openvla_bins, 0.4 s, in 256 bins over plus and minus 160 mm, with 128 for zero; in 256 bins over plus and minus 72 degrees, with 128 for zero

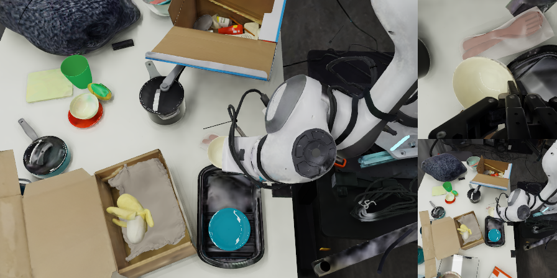R 63 58 830, -25 11 96, 62 78 7, 5. Camera 854, -3 -46 -89

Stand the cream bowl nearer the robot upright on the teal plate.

140 165 112 122 117 101 0
